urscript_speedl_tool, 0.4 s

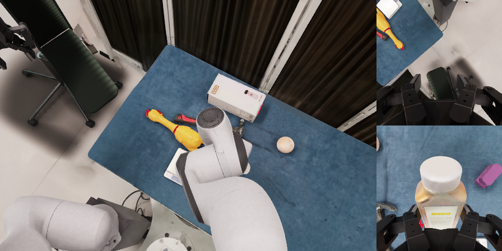R 139 972 206, 26 95 -16, -47 -2 -88, 57. L -403 582 373, 0 100 0, -94 0 -33, 58. Camera 1092, 0 94 34, 100 0 0

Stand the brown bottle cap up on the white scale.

speedl(in_tool([-0.111, 0.047, -0.050, -0.01, 0.60, 0.02]), a=5) # right
rq_move(202) # right
speedl(in_tool([0.000, 0.000, 0.000, 0.00, 0.00, 0.00]), a=5) # left
rq_move(82) # left
